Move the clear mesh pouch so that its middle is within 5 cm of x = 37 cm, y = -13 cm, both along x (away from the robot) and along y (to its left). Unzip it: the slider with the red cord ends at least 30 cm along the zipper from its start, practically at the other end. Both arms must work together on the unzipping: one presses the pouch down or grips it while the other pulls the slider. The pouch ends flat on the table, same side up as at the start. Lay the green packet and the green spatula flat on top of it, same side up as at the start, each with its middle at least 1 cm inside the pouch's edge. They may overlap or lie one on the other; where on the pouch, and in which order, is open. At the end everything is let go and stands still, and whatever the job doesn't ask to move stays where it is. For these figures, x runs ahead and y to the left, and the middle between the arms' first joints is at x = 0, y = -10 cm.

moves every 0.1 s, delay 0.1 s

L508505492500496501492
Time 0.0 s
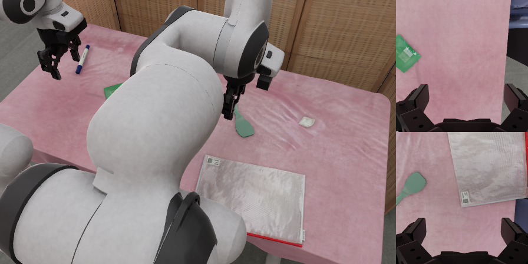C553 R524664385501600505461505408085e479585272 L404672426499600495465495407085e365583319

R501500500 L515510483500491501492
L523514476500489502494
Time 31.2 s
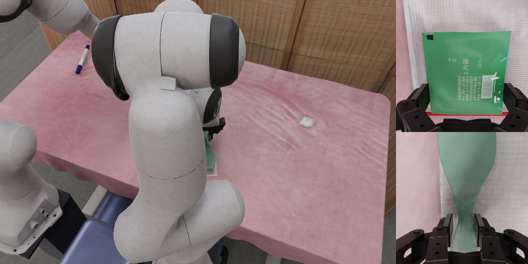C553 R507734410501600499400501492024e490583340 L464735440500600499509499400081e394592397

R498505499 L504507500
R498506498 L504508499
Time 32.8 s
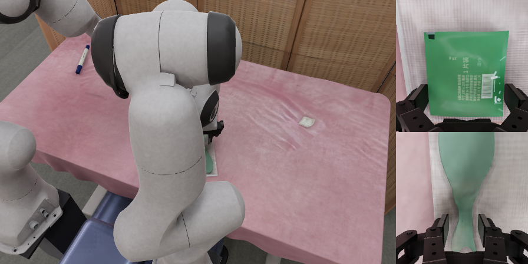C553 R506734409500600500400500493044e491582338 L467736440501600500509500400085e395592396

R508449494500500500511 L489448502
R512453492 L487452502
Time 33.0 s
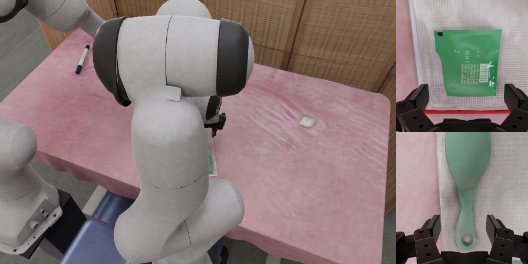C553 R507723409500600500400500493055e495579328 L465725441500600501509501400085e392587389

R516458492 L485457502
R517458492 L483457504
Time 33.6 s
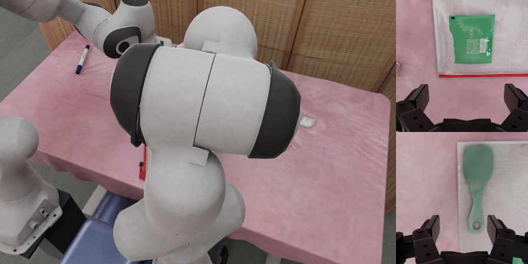C553 R512708406500600499400500493055e503576310 L460709442500600500508500400085e390580373

R501498500
hold
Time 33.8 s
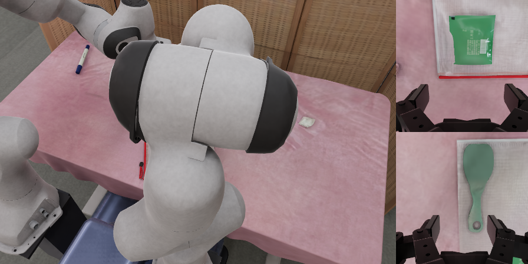C553 R512707406500600500400500493055e503576311 L460709442500600500508500400085e390580374

hold
hold
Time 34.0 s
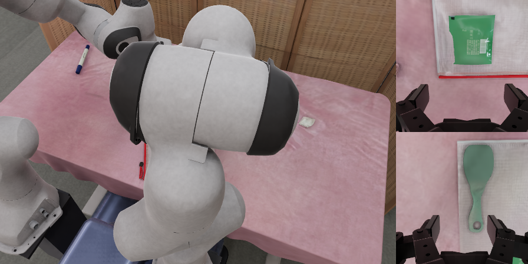C553 R513707406500600500400500493055e503576310 L460709442500600500508500400085e390580374

hold
hold
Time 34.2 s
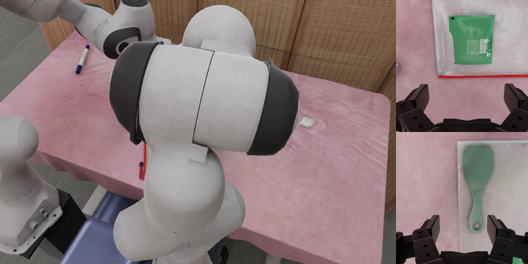C553 R513707406500600500400500493055e503576310 L460709442500600500508500400085e390580374

hold
hold
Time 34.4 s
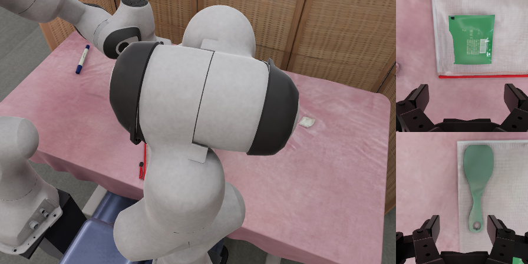C553 R513707406500600500400500493055e503576310 L459709442500600500508500400085e390580374

hold
hold
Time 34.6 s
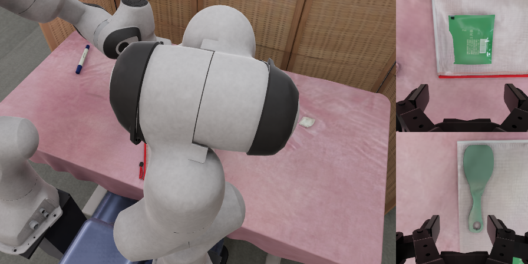C553 R513707406500600500400500493055e503576310 L459709442500600500508500400085e390580374

hold
hold
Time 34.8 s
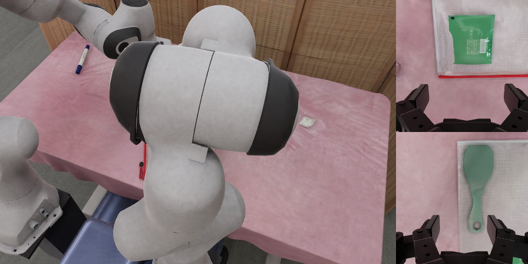C553 R513707406500600500400500493055e503576310 L459709442500600500508500400085e390580374

hold
hold
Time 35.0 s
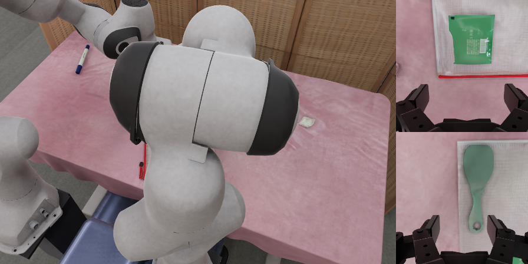C553 R513707406500600500400500493055e503576310 L459709442500600500508500400085e390580374

hold
hold
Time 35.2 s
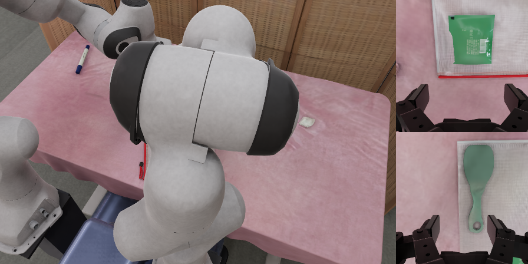C553 R513707406500600500400500493055e503576310 L459709442500600500508500400085e390580374

done
